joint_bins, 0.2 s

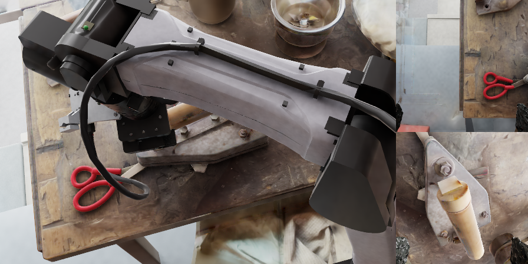R joints 50 112 111 -84 18 -35, 288 21 192, 29 -13 -95, 95 -10 31, 82. L joints 11 76 98 -83 5 10, 276 283 314, 49 1 -87, 0 -100 -1, 94. Camera -21 -6 715, 44 -4 -90, -25 -97 -8

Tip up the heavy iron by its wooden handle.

128 135 118 140 131 105 221 128 128 128 128 128 128 255
